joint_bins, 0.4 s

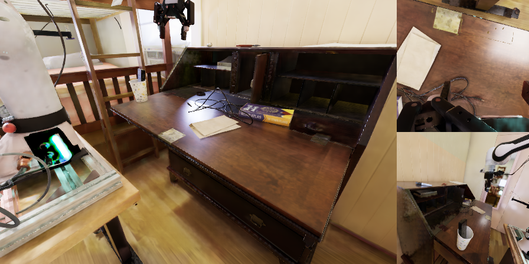R joints -9 -19 -9 -130 -3 104 -26, 394 -137 287, -14 4 -99, -18 98 6, 83. Camera -32 -633 276, 65 59 -47, 66 -75 -2

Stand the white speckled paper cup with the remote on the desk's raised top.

143 139 121 118 170 138 54 253
